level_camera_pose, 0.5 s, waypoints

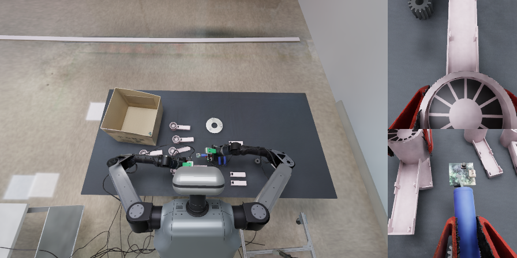R 109 1118 277, -70 71 1, 2 1 100, 19. L -19 1151 200, 58 81 1, -1 2 -100, 58. Camera 1246, 1 92 39, 100 -2 0
R527780319430571501502501600019 L495788300558581501499502400058

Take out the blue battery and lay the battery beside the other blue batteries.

R527780319430571501502501600000 L489800276558581500500500400017
